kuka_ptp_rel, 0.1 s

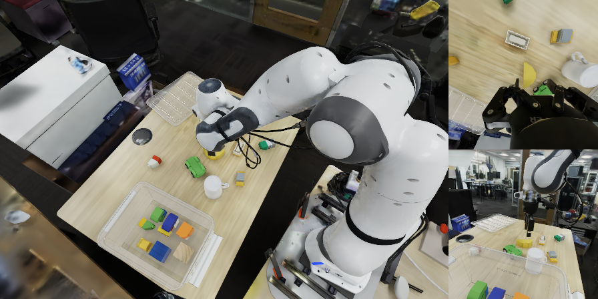R joints -18 19 11 -127 -5 146 -35, 547 -71 91, 0 -1 -100, -53 85 0, 75. Camera 203 311 939, 31 -40 -86, -79 -61 0

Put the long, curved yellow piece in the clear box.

PTP_REL {A1 -0.23, A2 0.06, A3 0.22, A4 0.04, A5 -0.13, A6 0.01, A7 0.08}
GRIP(75.6)
